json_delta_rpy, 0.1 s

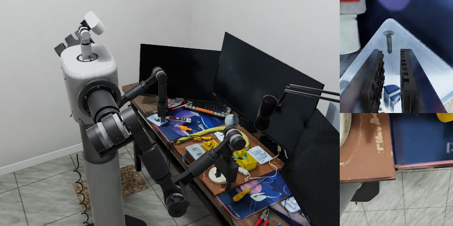R 471 -416 97, -2 0 -100, 2 -100 0, 80. L 428 240 24, 0 0 -100, -49 -87 0, 11. Camera -205 -1456 1307, 31 77 -56, 93 -37 0

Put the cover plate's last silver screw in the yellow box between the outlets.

{"left": {"position": {"x": 0.1, "y": -0.2, "z": -1.0}, "grip": 0.13}}
